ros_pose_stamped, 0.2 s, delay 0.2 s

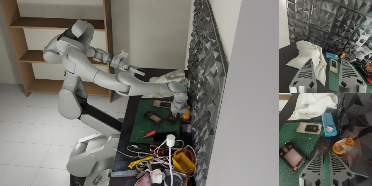R 615 -25 33, 0 46 -89, 100 1 0, 23. L 356 252 183, 93 -1 -37, 12 -93 34, 119. Camera 525 -1549 1244, -9 82 -56, 99 11 0
right_pose: {position: {x: 0.6155, y: -0.0255, z: 0.0330}, orientation: {x: -0.685, y: -0.690, z: -0.167, w: 0.166}}
right_gripper: {position: 0.0231}
left_pose: {position: {x: 0.3561, y: 0.2524, z: 0.1831}, orientation: {x: 0.814, y: 0.149, z: 0.550, w: 0.108}}
left_gripper: {position: 0.1190}

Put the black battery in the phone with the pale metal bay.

right_pose: {position: {x: 0.5978, y: -0.0214, z: 0.0416}, orientation: {x: -0.751, y: -0.624, z: -0.168, w: 0.137}}
right_gripper: {position: 0.0474}
